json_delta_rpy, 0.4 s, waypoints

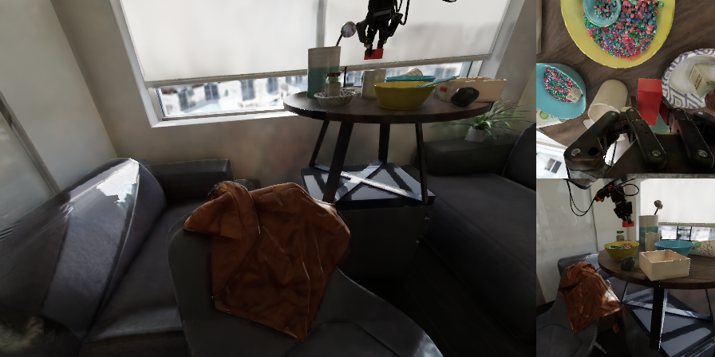R 700 -187 166, 19 -24 -95, 33 93 -16, 31. Camera 172 519 154, 78 -42 -47, -50 -86 -6

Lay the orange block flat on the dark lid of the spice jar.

{"arm": {"position": {"x": 52.1, "y": 58.4, "z": 0.8}, "rotation": {"roll": -0.6, "pitch": 0.1, "yaw": 14.0}, "grip": 0.00}}
